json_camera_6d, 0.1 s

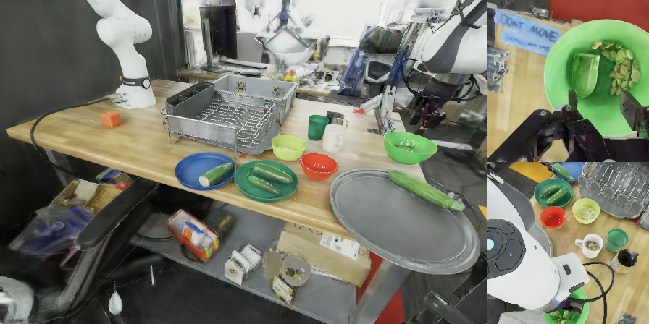R 562 -113 763, 3 71 71, -16 70 -69, 48. Camera 436, 2 -83 -55
{"arm": {"position": [0.562, -0.113, 0.763], "rotation": [0.987, 0.095, -0.129, -0.158, 0.703, -0.694], "gripper": 0.048}}

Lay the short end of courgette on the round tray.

{"arm": {"position": [0.557, -0.112, 0.764], "rotation": [0.989, 0.090, -0.120, -0.148, 0.704, -0.694], "gripper": 0.047}}
